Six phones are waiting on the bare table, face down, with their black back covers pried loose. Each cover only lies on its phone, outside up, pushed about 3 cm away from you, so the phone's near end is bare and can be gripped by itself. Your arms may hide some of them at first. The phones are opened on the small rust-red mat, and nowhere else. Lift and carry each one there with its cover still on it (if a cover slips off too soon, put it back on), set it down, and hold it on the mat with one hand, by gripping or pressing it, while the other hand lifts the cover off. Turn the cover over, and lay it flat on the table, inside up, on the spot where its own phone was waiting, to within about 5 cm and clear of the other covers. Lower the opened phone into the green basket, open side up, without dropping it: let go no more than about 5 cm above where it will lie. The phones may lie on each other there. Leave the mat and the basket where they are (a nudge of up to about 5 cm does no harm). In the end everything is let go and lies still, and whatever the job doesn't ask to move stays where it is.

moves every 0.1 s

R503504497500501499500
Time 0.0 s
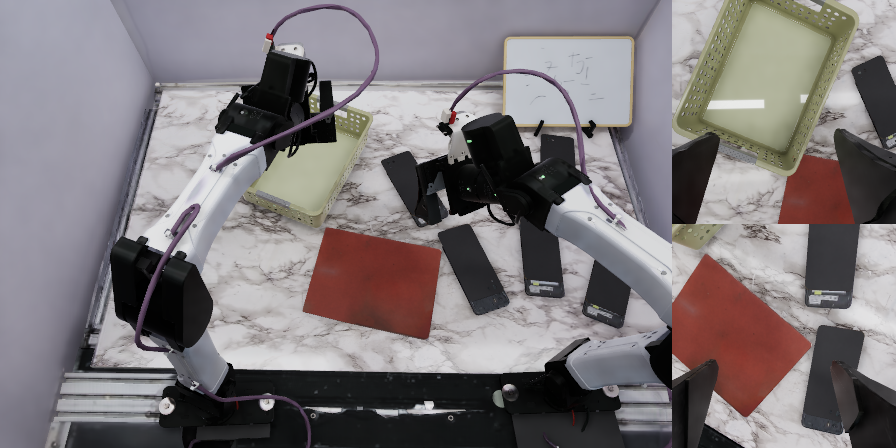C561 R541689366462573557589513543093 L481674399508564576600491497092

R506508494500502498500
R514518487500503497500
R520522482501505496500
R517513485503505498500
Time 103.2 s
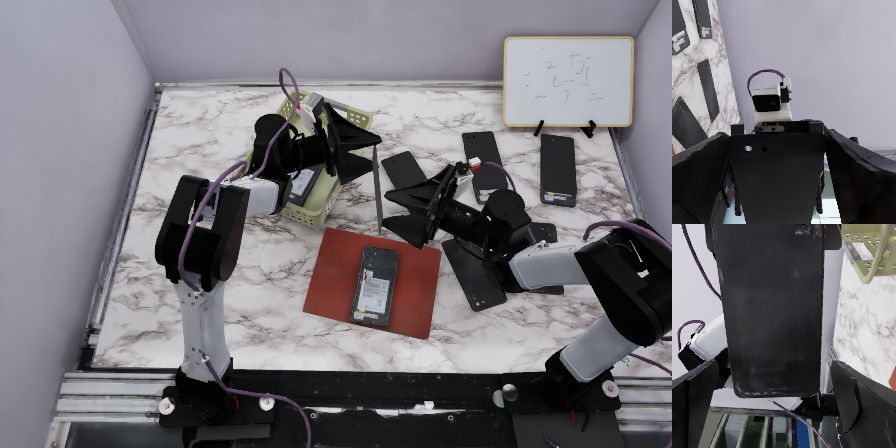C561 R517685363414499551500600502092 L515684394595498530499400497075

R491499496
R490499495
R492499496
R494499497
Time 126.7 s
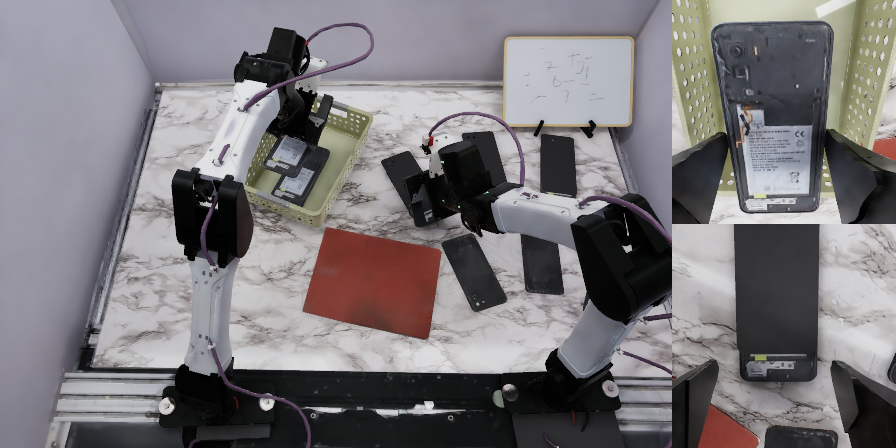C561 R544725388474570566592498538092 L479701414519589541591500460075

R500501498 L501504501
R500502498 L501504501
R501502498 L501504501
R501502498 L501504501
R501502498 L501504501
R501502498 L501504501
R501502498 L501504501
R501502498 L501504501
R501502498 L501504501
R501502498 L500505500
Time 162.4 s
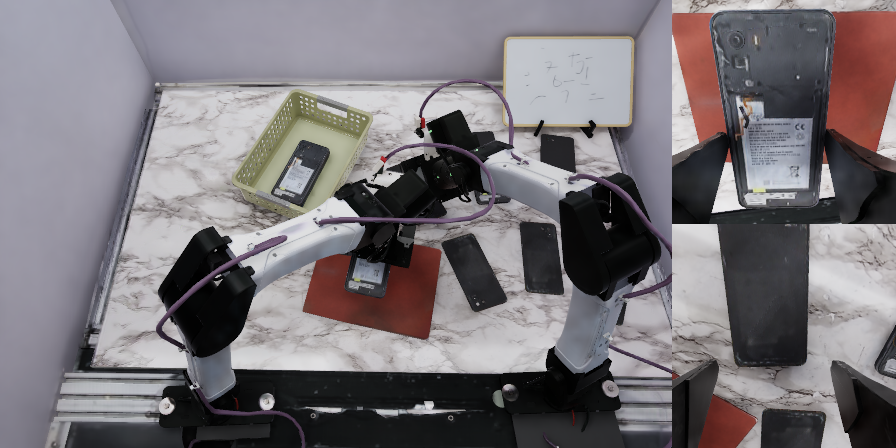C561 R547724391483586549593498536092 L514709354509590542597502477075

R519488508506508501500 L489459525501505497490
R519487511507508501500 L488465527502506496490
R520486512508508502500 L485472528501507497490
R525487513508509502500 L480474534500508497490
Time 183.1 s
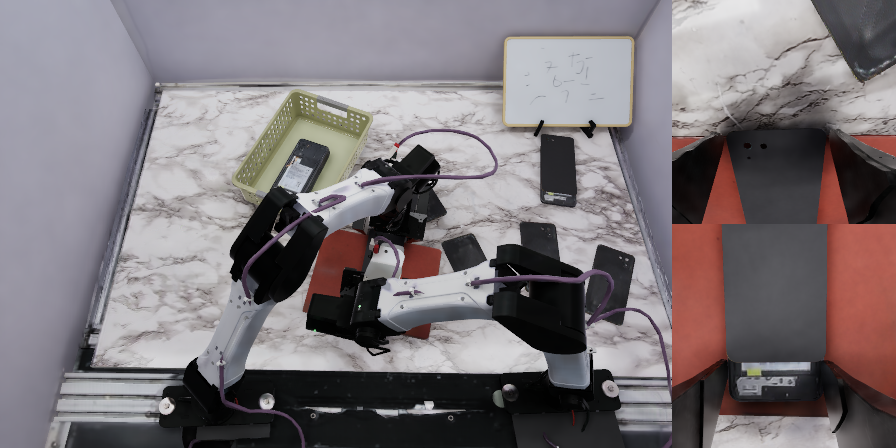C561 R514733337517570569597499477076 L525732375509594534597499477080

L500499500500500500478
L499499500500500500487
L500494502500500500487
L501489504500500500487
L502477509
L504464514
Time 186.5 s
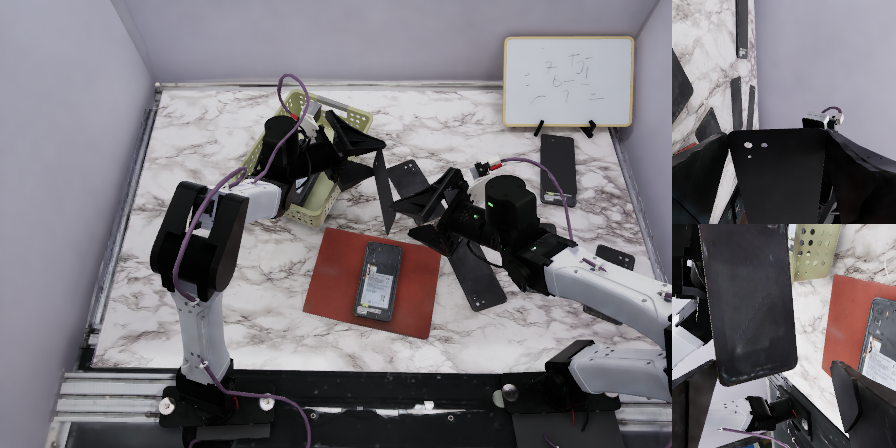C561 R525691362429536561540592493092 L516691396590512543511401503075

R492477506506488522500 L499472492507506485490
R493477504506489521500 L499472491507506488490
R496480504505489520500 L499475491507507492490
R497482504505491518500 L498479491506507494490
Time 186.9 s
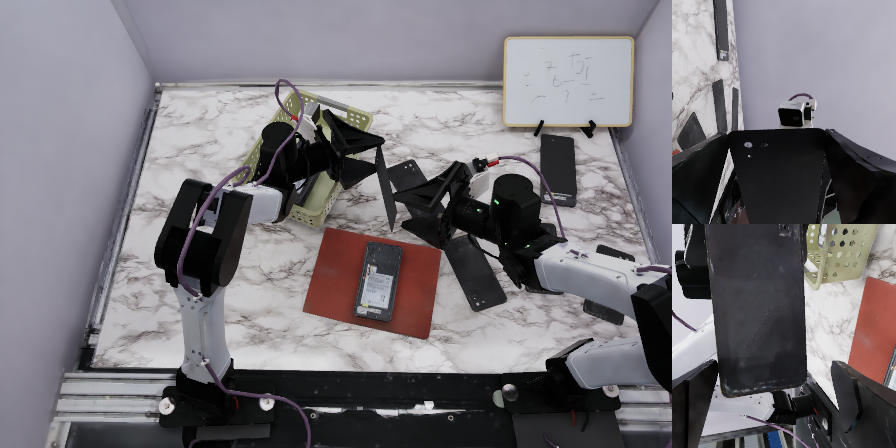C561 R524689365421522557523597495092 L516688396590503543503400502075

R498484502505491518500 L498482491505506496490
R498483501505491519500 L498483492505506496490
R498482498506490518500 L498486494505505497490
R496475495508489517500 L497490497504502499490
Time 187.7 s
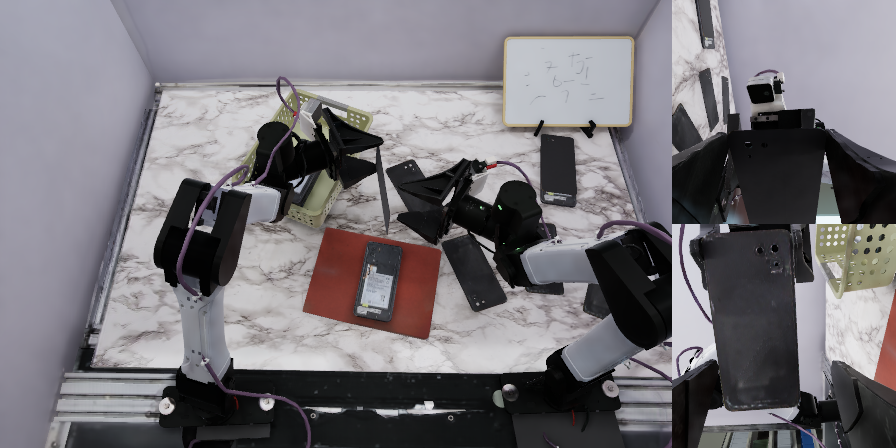C561 R525689369418507556504600494092 L516685393593499537499400499075

R496482489508492504500 L500497502
R497484490507492503500 L500497502
R497487492506494502500 L500497501
R498492495503496501500 L500497501
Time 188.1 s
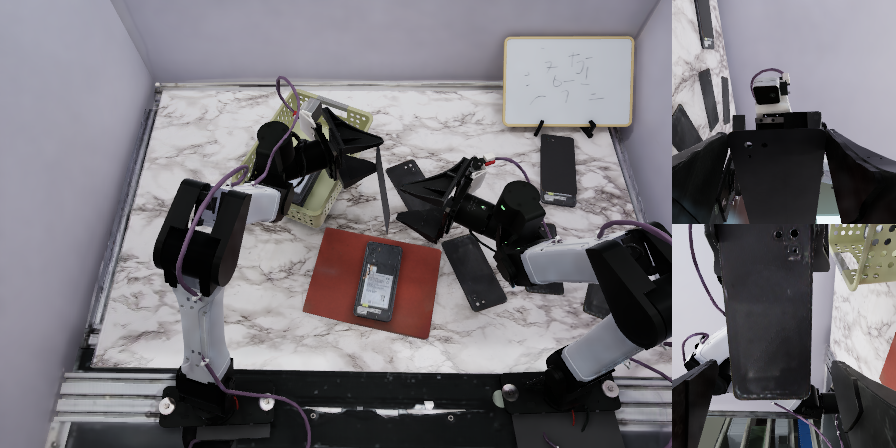C561 R524686367415502552502600499092 L516684393593498537499400498075

R498494497502498501500 L500498501
R499496499
R499496501 L500502502
R500497501 L500502502
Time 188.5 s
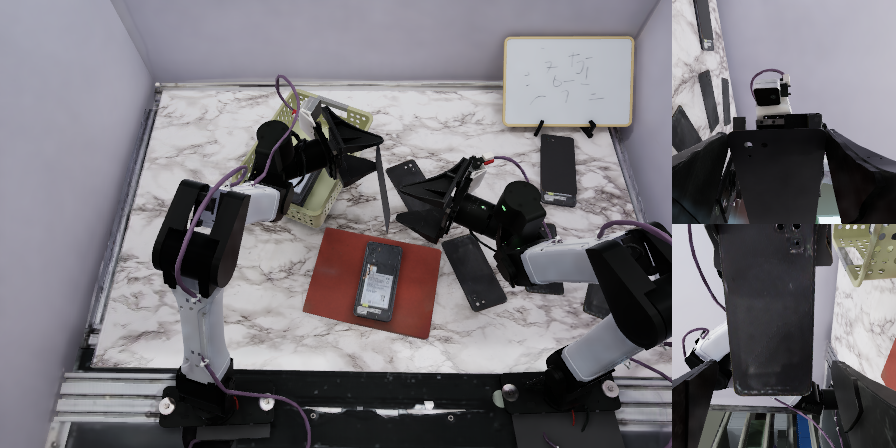C561 R524685366414501550501600500092 L516684393593498537499400497075

R500498502
R500498502
R500499502
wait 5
R495498498500499500500
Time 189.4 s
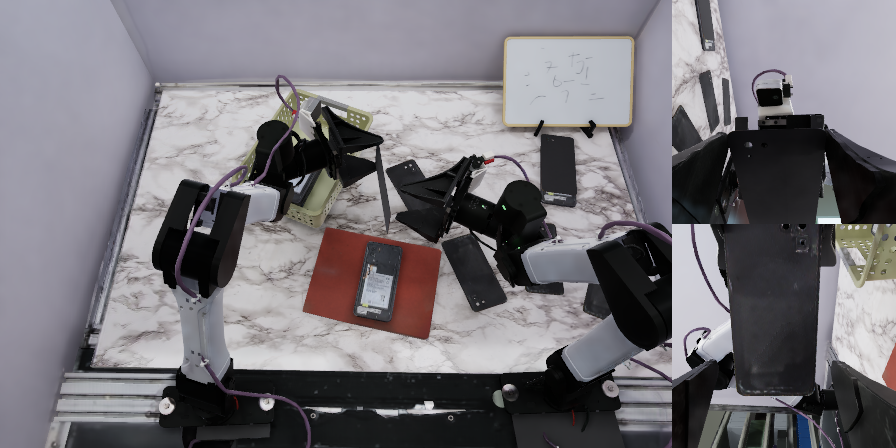C561 R524684366414501550501600500092 L516684393593499538499400498075

R490498494499497500500
R491499495
R489500493
R489502492
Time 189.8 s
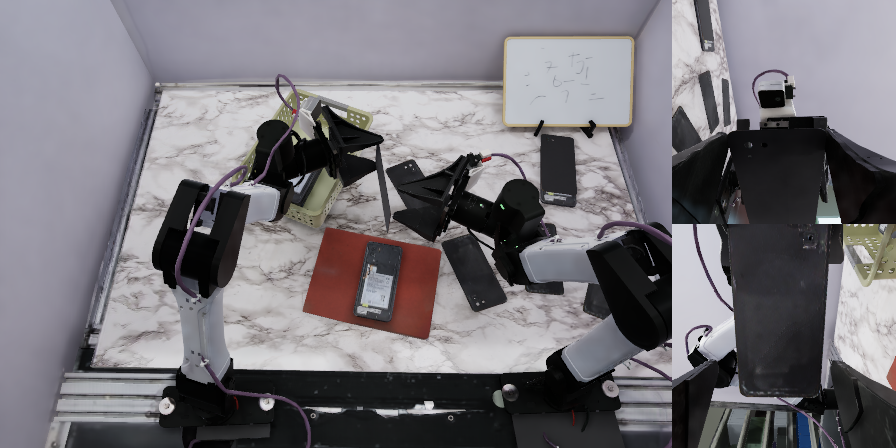C561 R522683365413499549500600501092 L516684393593498538499400497075

R488503492
R489504493
R490505494
R491505495
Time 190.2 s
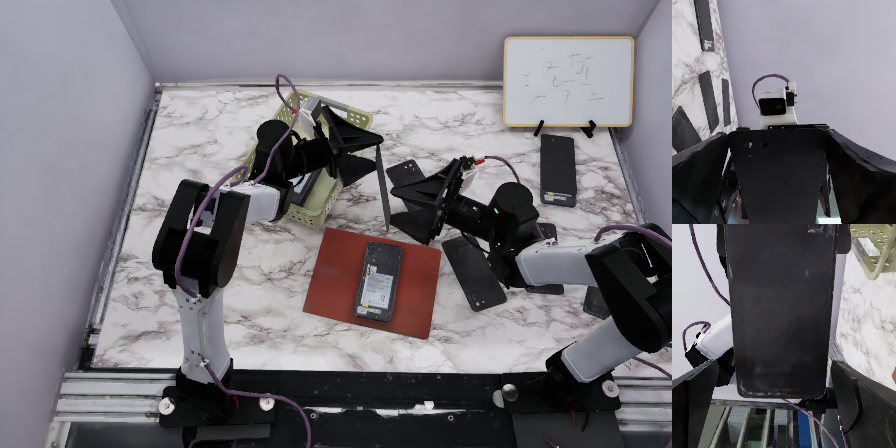C561 R519683363412499548500600501092 L516684393593498538499400497075

R491505494
R493505496
R496505497
R498505498
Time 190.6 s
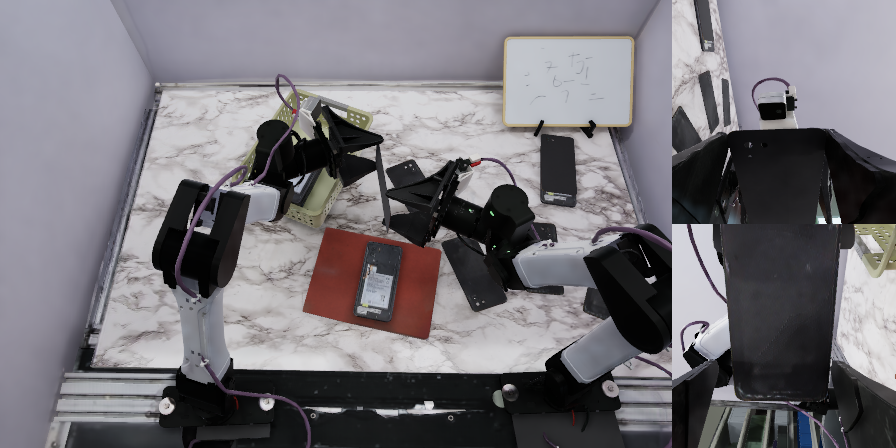C561 R518683363412499548500600501092 L516684393593498538499400497075

R498505498
R498505498
R498506498
R498505498
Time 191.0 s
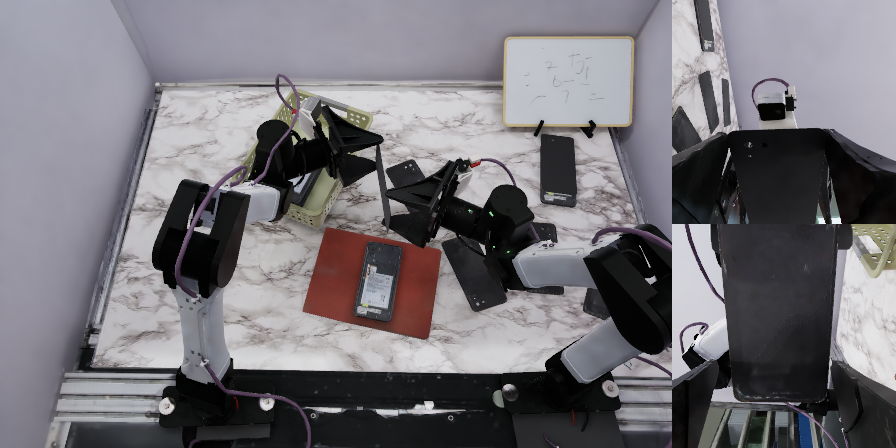C561 R518683363413500549500600501092 L516684393593498538499400497075

R499504498
R500503498
R500502499
R500502499
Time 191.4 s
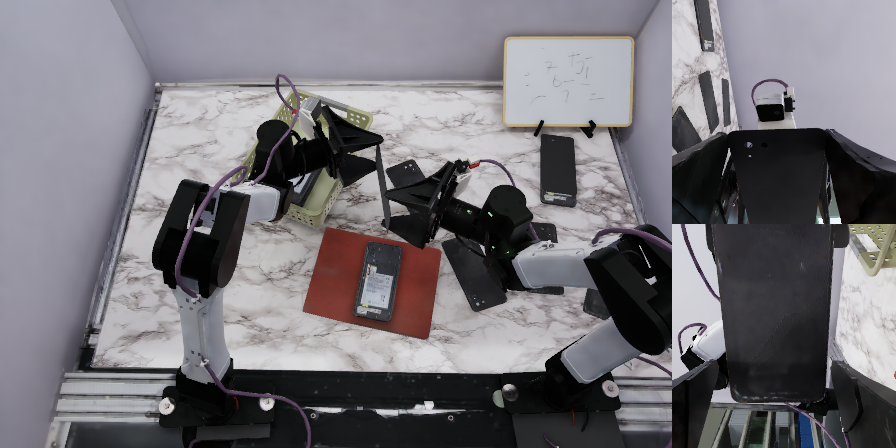C561 R517683363413501549501600500092 L516684393593498538499400498075

R500502499
R500502499
R501502499
R501502499
R501502499
R501502499
R501502499
R501502499
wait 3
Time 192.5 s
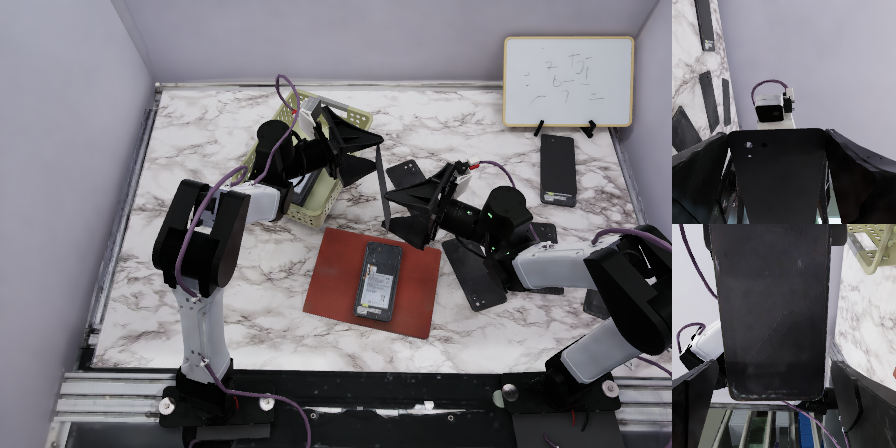C561 R517684362413501549501600499092 L516684393593499538499400498075

hold
R500500500500500501469
R500500500500500501469
R500499500501500501477
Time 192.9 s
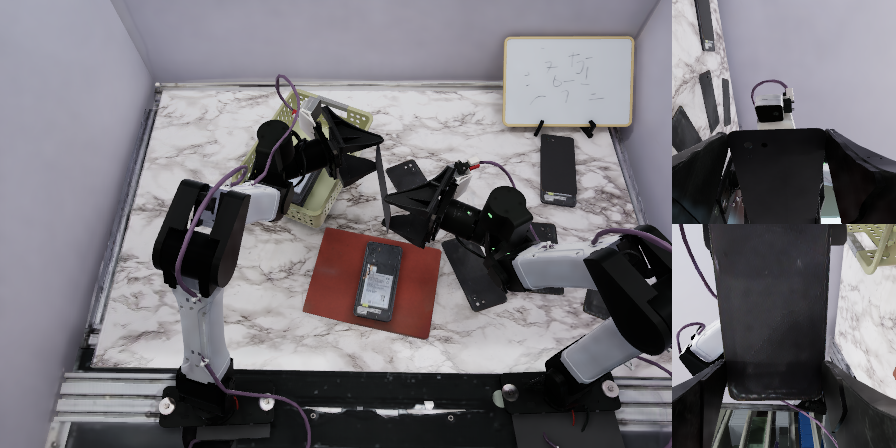C561 R517684362413501549501600499075 L516684393593499538499400498075

R500499500500500501487
R500499500500500501487
R500499501500500501487
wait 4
L500500500500500500518
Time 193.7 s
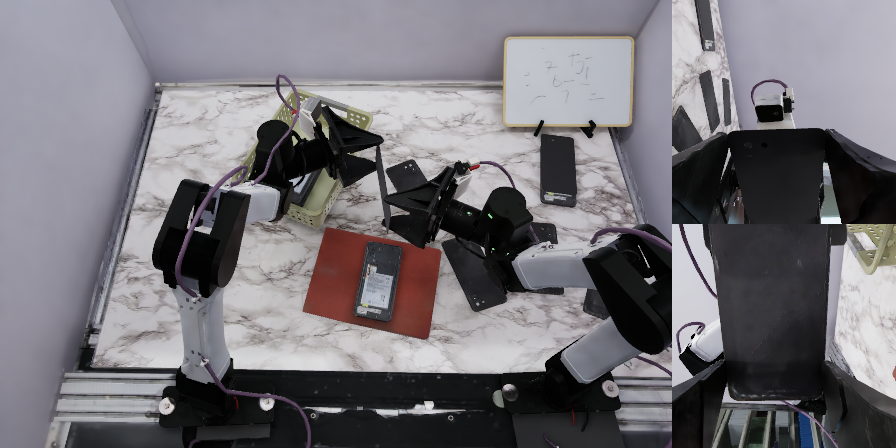C561 R517684362413501549501600499076 L516684393593499538499400497075

L500500500500500500518
L500500500500500500516
R500502501
R499504500
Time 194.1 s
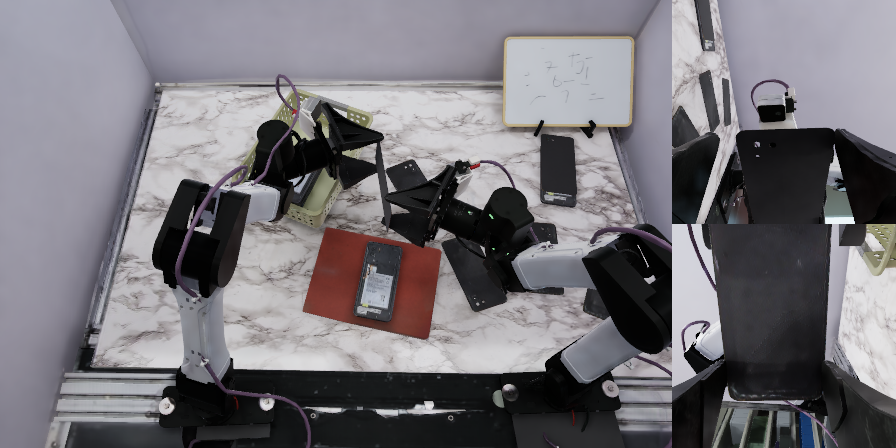C561 R517683362413499549499600500076 L516684393593498538499400497092

R499504500
R499504500
R500504501
R501504500 L499500500
R507503501499500494490 L495500499501500504500
R513503502500500491490 L492500499501500508500
R519501503501499486490 L489501499502501513500
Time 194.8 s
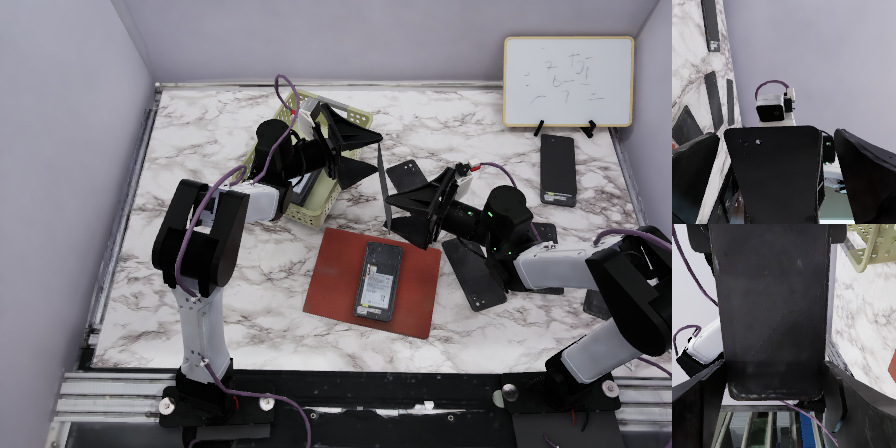C561 R519686363413506549504600496076 L515686394592502538503400499092

R524495505504499484490 L488497498503501516500
R524493507505498482490 L489492495505502518500
R523494509505497481490 L490493492505503519500
R524499511503496479490 L491498488503504521500
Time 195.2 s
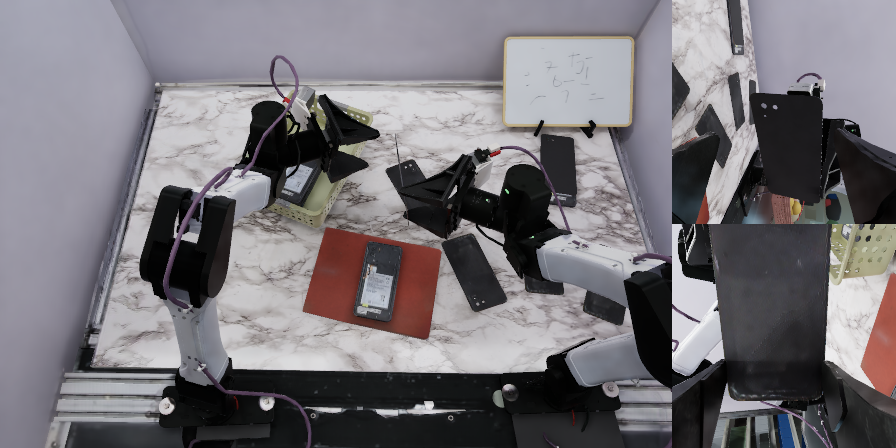C561 R527684367416517551519598498076 L512684396591513539517402494092

R525503512502496478490 L491503487501503522500
R527503513501495477490 L492506483501503523500
R528501512502495477490 L492506480501502524500
R531501513502495476490 L495506473502502525500
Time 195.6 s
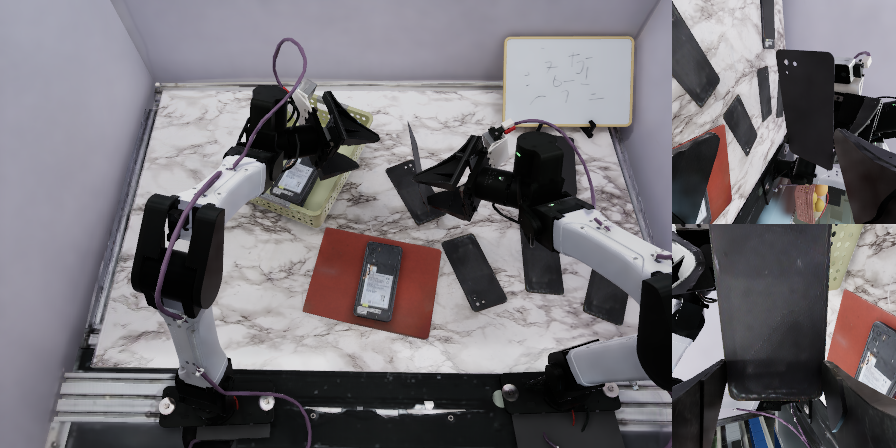C561 R535685374421534552539592499076 L510684394587530539536407492092

R533505513501495475490 L498506468502503526500
R536514515500495473490 L501510460502504528500
R538522516498495472490 L503514455502504529500
R530521510498496477490 L500514463502503523500
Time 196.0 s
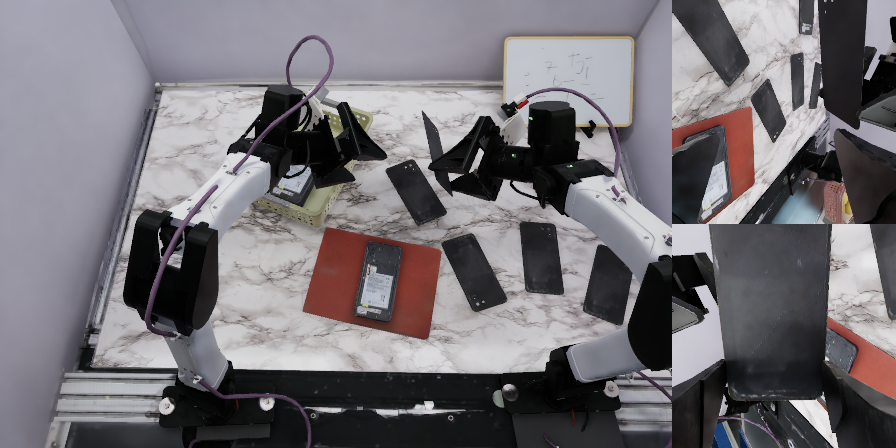C561 R544687381430550551559581501076 L512686386579548538556418489092

R530524510499497477490 L498519464502502523500
R530525510500497477490 L498526464502502523500
R529521513501497479490 L497528466501501522500
R531524517502498479490 L498535462500502522500
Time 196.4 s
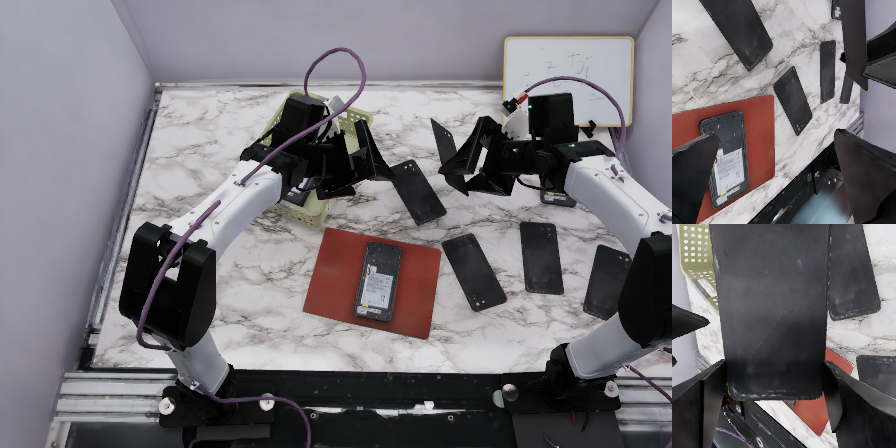C561 R552695385440564548573568500076 L514690379570560539569429485092

R531527517503498479490 L498540461500502523500
R531527517503498479490 L497541462500501523500
R532528520503498479490 L496542462500501523500
R534527522503498478490 L495541463501500523500
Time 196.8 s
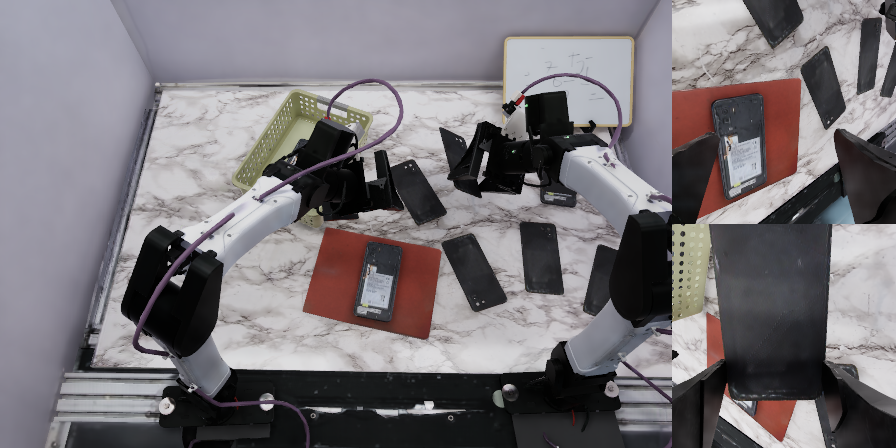C561 R560706389453574547584554500076 L517700370558571539581443483092

R533525523504498479490 L495539464502501523500
R534526523504498478490 L495539464502501523500
R535526522504498478490 L494539466502500524500
R534523524504498479490 L492540467501500524500
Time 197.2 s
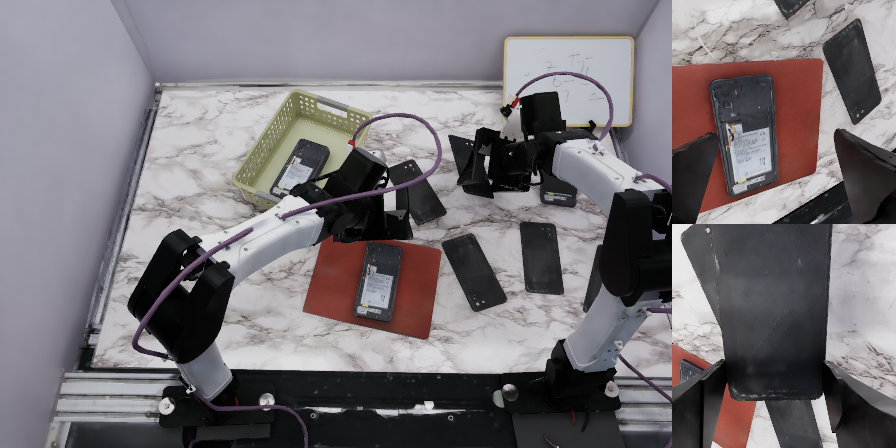C561 R568717394467582546593537501076 L522708361547578541588458478092

R526512520504498484490 L488534475500499519500
R523507520505499485490 L485535478498498520500
R521503520506499485490 L483534480498497520500
R520503520506499485490 L485533479498498520500
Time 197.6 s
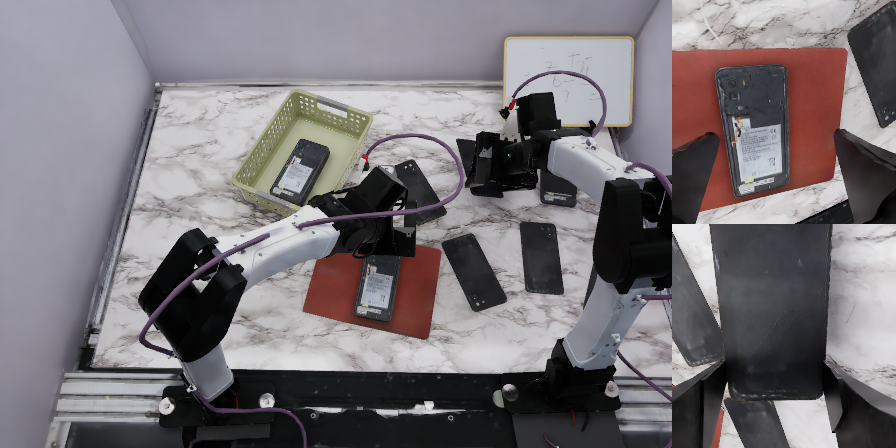C561 R574722397479586547597523502076 L522715357536583543593471478092

R518504519505499486490 L488529478498499518500
R515503516504498488490 L488522482498499516500
R513500515504498489490 L488517486499499515500
R511498514504498489490 L488514489500498515500
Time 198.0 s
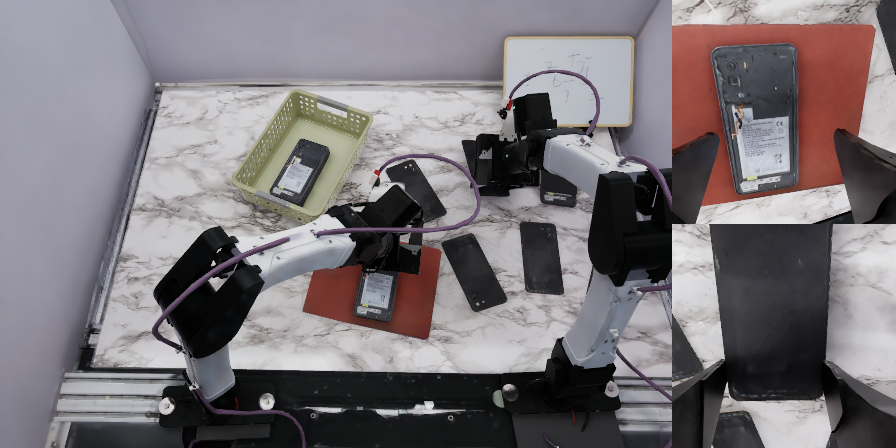C561 R578726399487587547599513502076 L522721353527587542596482477092

R510497514504499488490 L490511489500499515500
R509498513504499488490 L491509489500499515500
R507498513504498488490 L491509489500499514500
R505497511503498491490 L489508490500499513500
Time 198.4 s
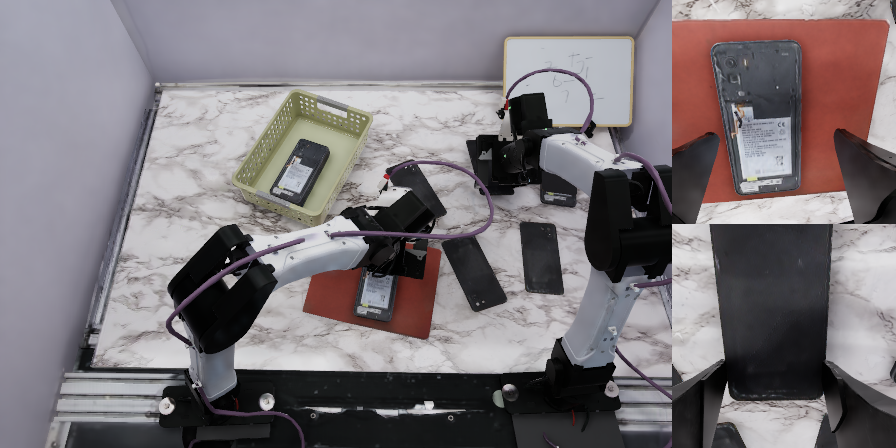C561 R581728401495588547600504502076 L523722352519588543597490476092

R504495510503498493490 L488508491500499511500
R502492510504498495490 L488506492499499509500
R501492509503498496490 L488504494499499508500
R500492508503498497490 L489503494499499507500
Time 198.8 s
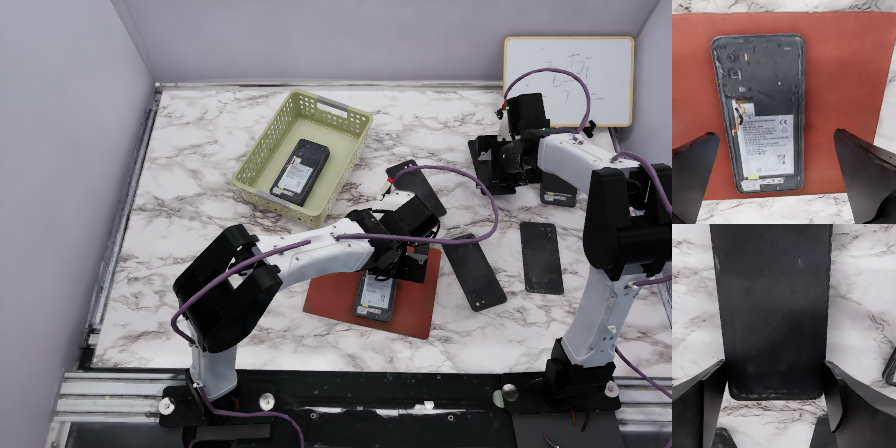C561 R582728402498588548600501503075 L522723351516589544597494476092

R499492507503498498490 L490503494499499506500
R498493506502499498490 L490504493499499506500
R499496503 L491504494499499505500
R500497502 L493503495499500504500
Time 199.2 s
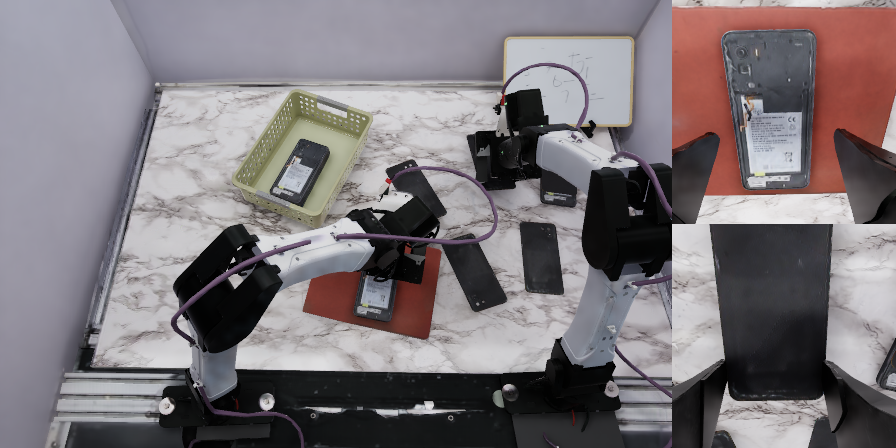C561 R582726404499586550600499504075 L520724351513589543597497478092

L496502497
R501501498 L498502498
R501501498
R500501498
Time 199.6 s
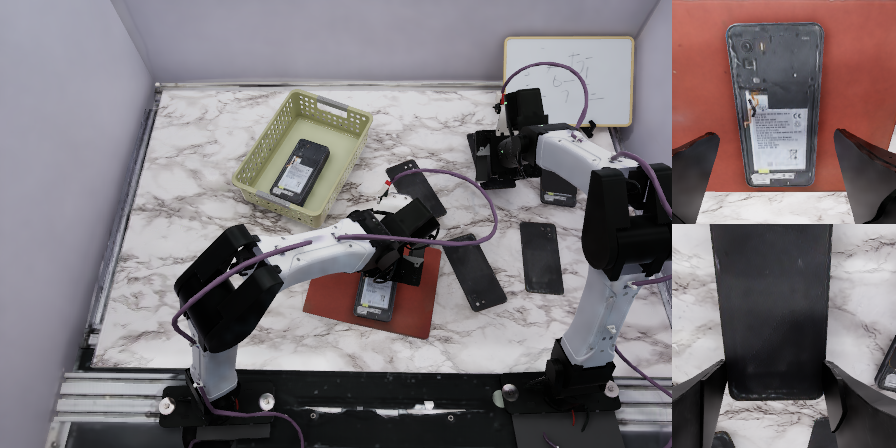C561 R582726404500586550600498504075 L519724350511590543597499478092

R500501498
R500501498
hold
hold
hold
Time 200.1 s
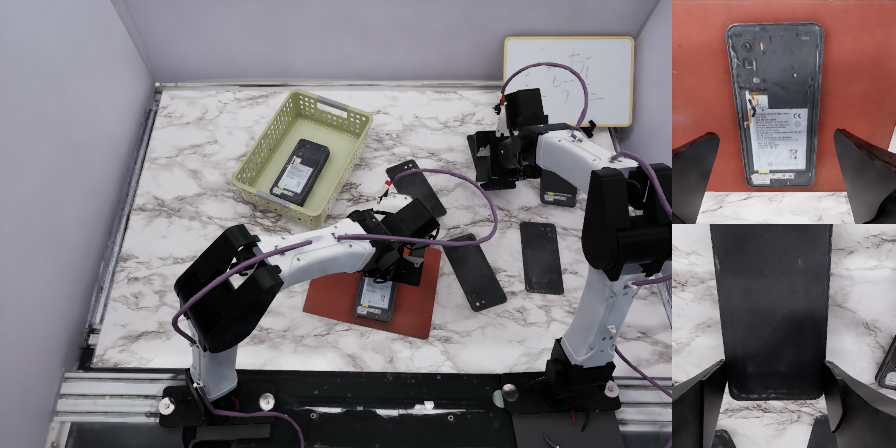C561 R582726404500587550600498504075 L519724350511590543597499478092

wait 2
R500506500501500500490 L501506500
R500511499 L501511500
R500512499 L501511500
R500515498 L500514499
R501518496500500500490 L498515498
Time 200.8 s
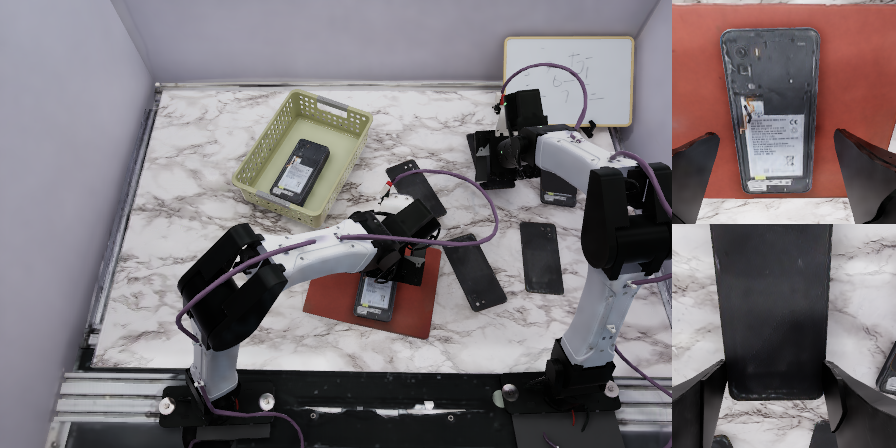C561 R582727404499586551600498504075 L520726351511589543597498478092

R501519495 L497516498
R501519495 L497517498
R501517496501500500490 L497514498
R501515496 L498513498
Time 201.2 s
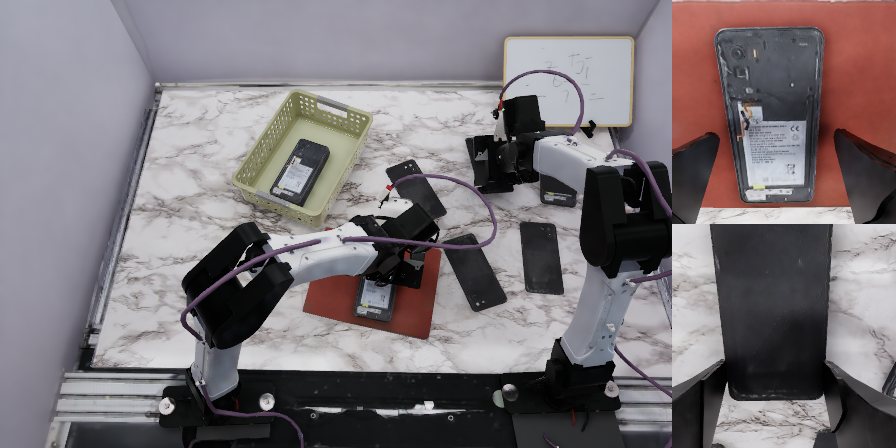C561 R582730404499586551600498504075 L520729350511589543597499477092

R501515496 L497513498
R500512497 L497511498
R500511497 L496510497
R501510496 L497507497
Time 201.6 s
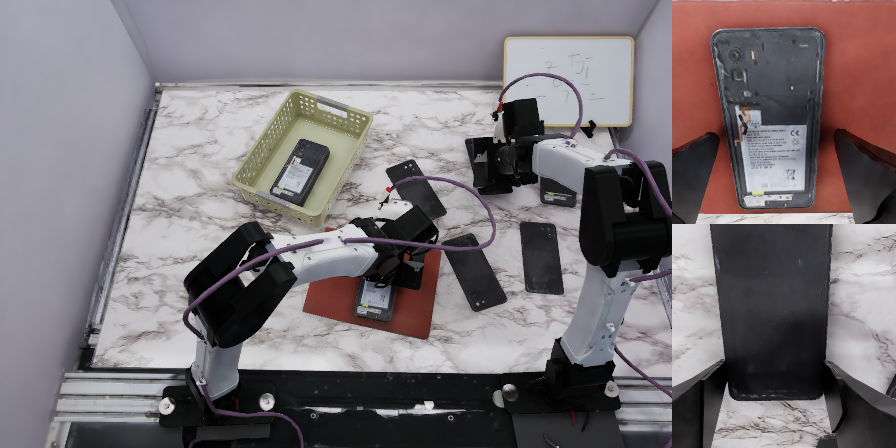C561 R582732404499585552600498504075 L520730351512589543597498477092

R501509495 L497506497
R501509495 L496506497
R501509494 L496506497
R501508495 L497505498
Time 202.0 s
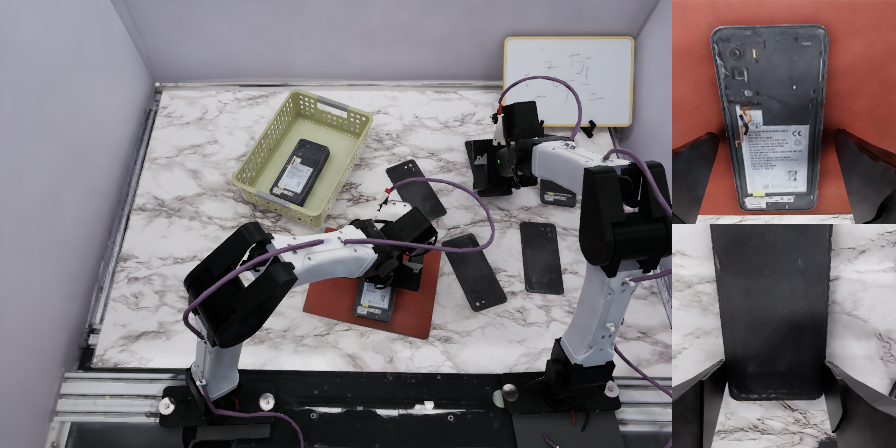C561 R582733403499586552600498504075 L520731350511590543597499477092

R500504498 L499503499
R500501501
hold
hold
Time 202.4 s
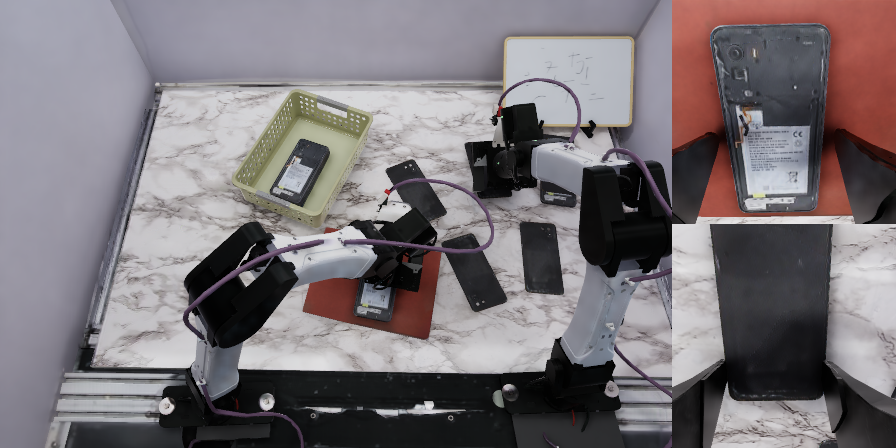C561 R582734403499586552600498504075 L520732350511589543597499477092

hold
hold
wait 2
R500500499499500500518 L499500499500500500470
R500500499499500500518 L499500499500500500470
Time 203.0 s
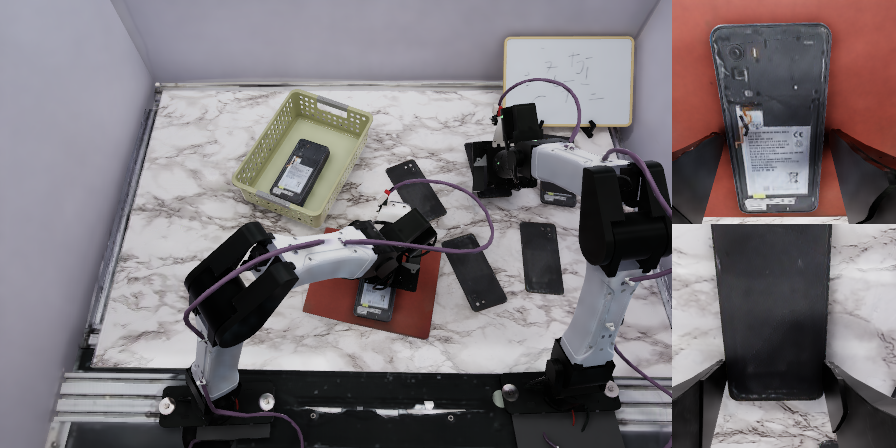C561 R582734404499585552600498504084 L519732350511590543597499477080

R500500499499500500516 L500500499500500500478
L500499500500500500487
L500499500500500500487
L500499500500500500487
hold
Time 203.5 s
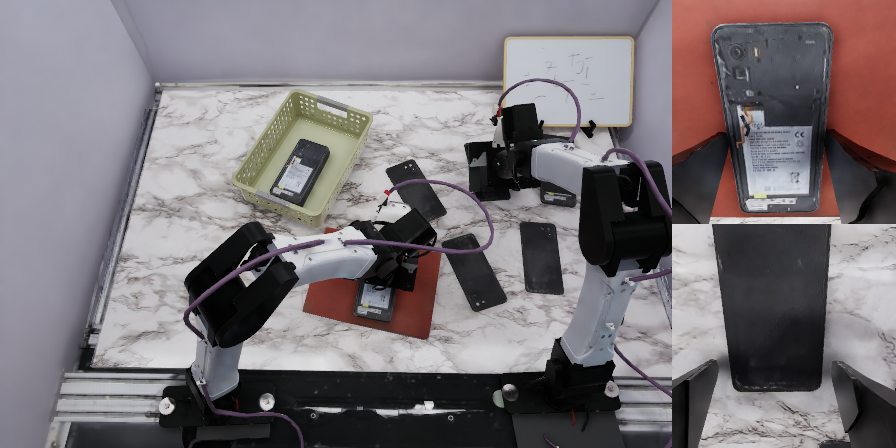C561 R582734403499586551600498504092 L519732350511590543597499477075

hold
R500498500
R500488501 L500492500
R500479502 L500485500
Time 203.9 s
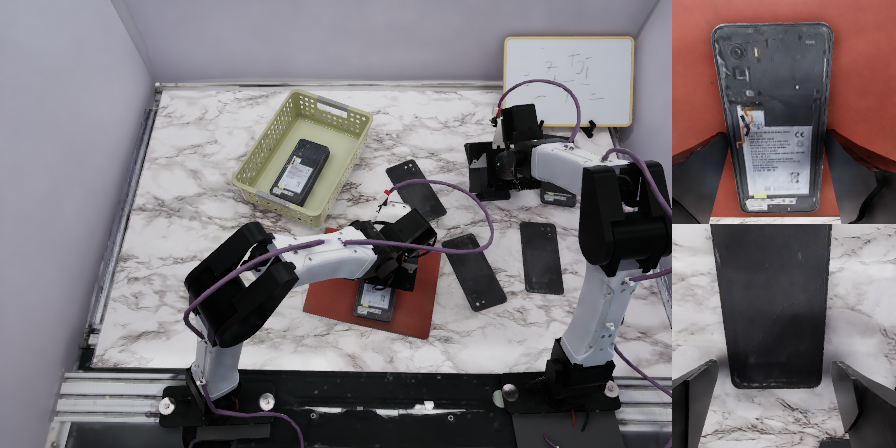C561 R582734402500587550600498504092 L519732350511590543597499477075

R501467503 L500465500
R501456505504501501500 L499446501
R504457504506502501500 L499433506
R508460502507503500500 L500425513503501496490
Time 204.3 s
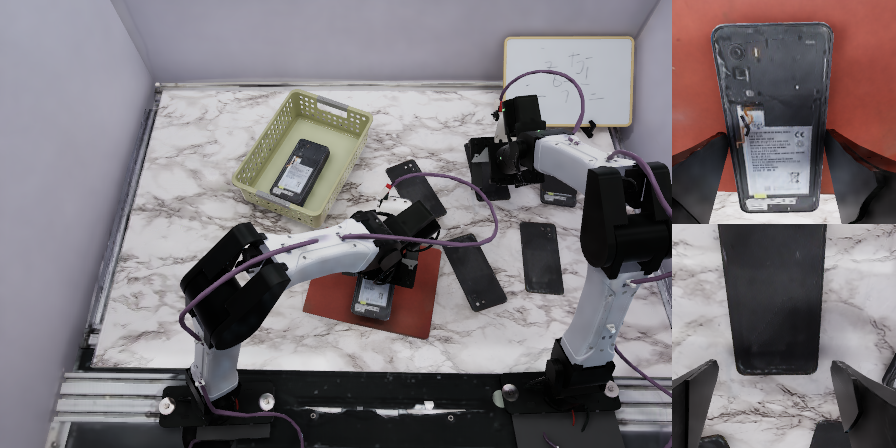C561 R582729402500587549600498504092 L519724350508591541597502477075

R510465503508504500500 L498426515503503495490
R508473503507503500500 L494445512502502497490
R514479503507504500500 L487453518501502499490
R519482501507505501500 L483457522500503499490
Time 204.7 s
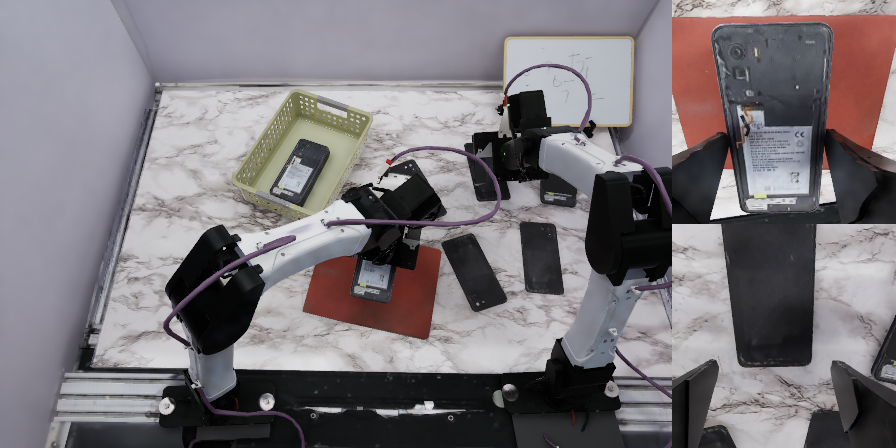C561 R583725402501586551600498503092 L517712353510590542597501476075

R524484500508506500500 L481452529501504498490
R519484500508505500500 L486456526502503497490
R518484502509504500500 L485462528502505497490
R520484504510503500500 L483468530502506497490
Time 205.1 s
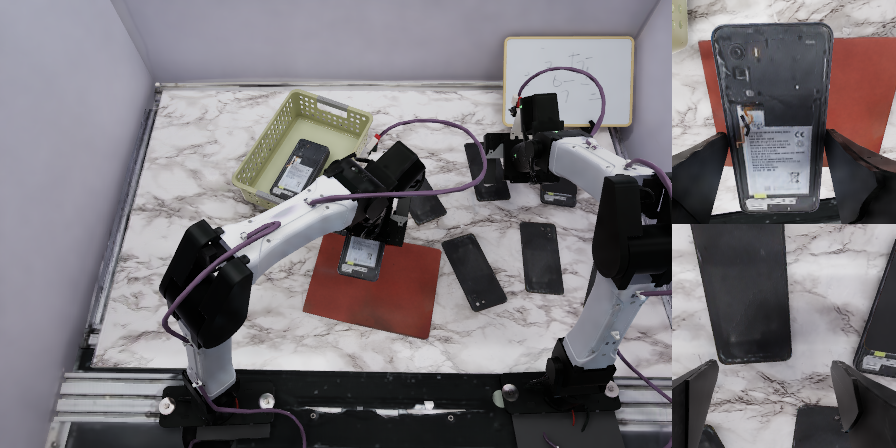C561 R589725401503585552600497498092 L512704361510591541597501475075

R525485503510504500500 L479469537502506497490
R521484503509503500500 L484473532503504497490
R520483504510503500500 L485478533503505497490
R519483504511502500500 L486485533501507498490
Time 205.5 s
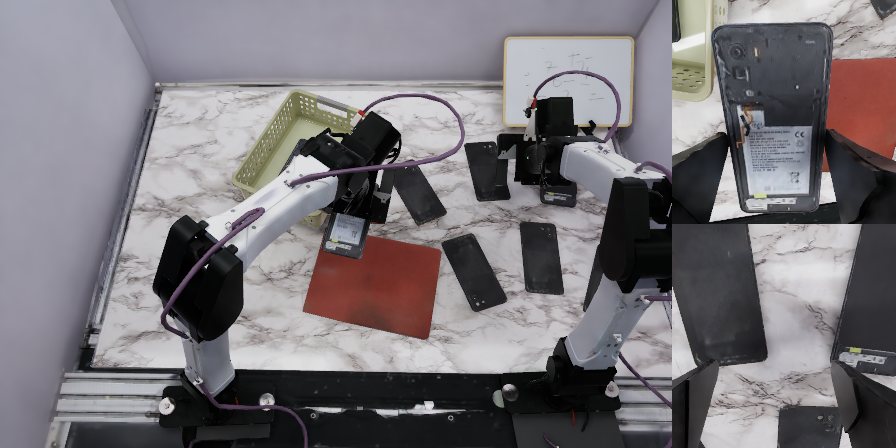C561 R595725401506584555600497493092 L505700370511590542596501473075

R523484502511502500500 L482488540501507498490
R526484502511503500500 L477488547502506498490
R526484503511503500500 L477486547503506497490
R524484504511502501500 L480484545503507497490
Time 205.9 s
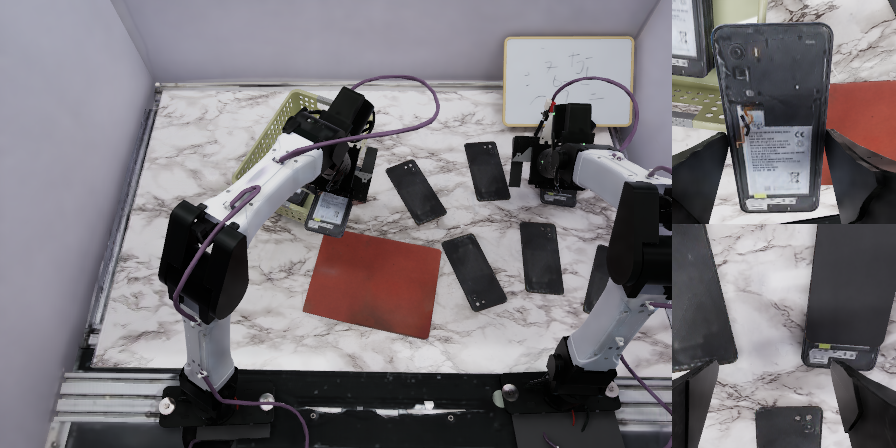C561 R603725399510581557599496488092 L497701382511591540596501471075

R523485503511502501500 L481484545503508497490
R523485504512502500500 L480485545503508497490
R523486503512502500500 L478486544503507497490
R521487504512501500500 L477489543503507497490
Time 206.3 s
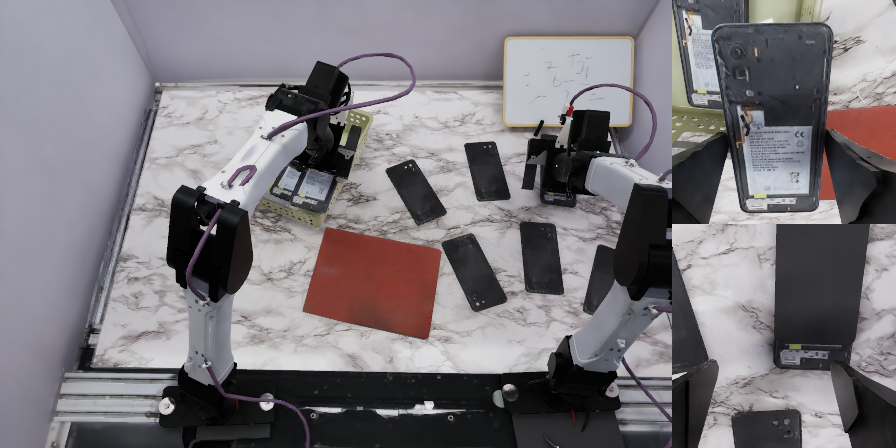C561 R610726398513579560599497483092 L490701395513591540595501468075

R519488505512501500500 L478489541503507497490
R516489505511501500500 L481490537503507497490
R511488506511500500500 L487489529503506497490
R509488506510500499500 L490489524503506497490
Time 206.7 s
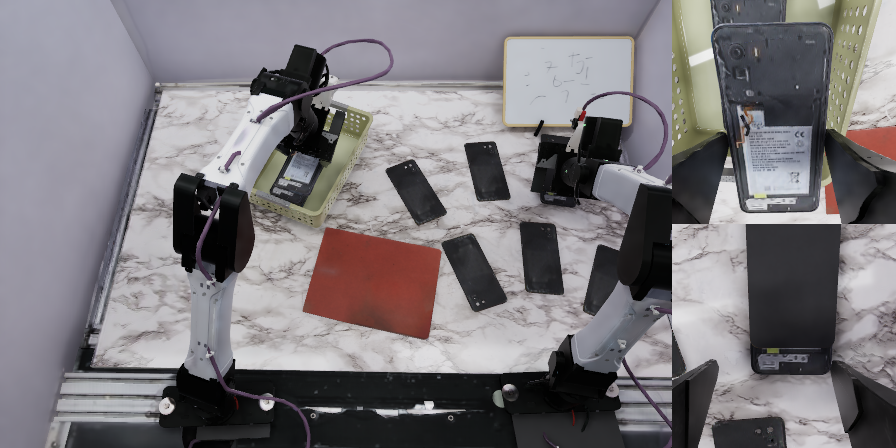C561 R615727398515577562598497480092 L484703405514591539594501465075

R508488506510500499500 L492488520503506497490
R507489506509499499500 L493487520504505497490
R507489505508499500500 L492487519504504497490
R507488505508499500500 L493487517504503497490
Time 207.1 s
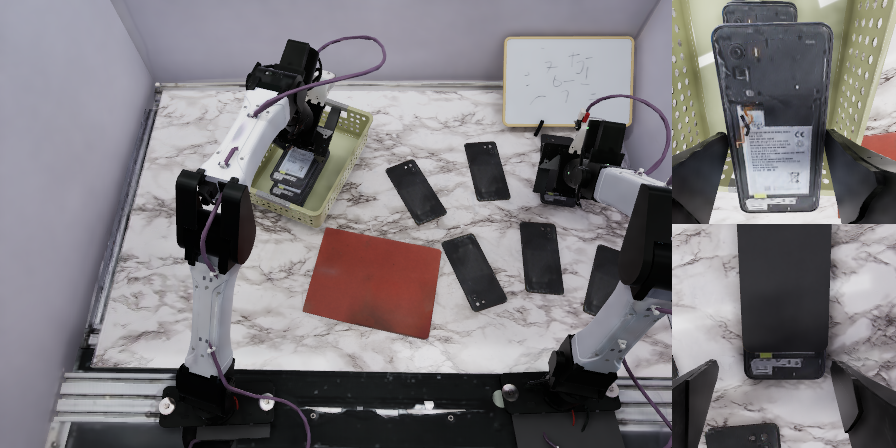C561 R616728398516575564598497479092 L482704409515591539592501462075

R505489504507499500500 L494487515504503497490
R504491503507499500500 L495486515504503497490
R503491503506499500500 L495486515504503497490
R503492503506499500500 L495486516504502497490
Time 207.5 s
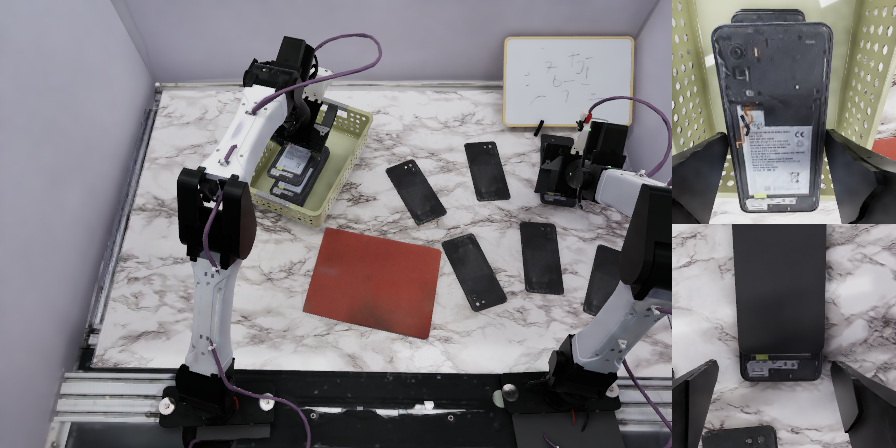C561 R617728398516574565598498479092 L480705412516591538592501460075

R503491504506499500500 L495486513504502497490
R502491504506499500500 L497486509504501497490
R502491503505499500500 L498485507504501496490
R502492503505499500500 L499484507504501496490
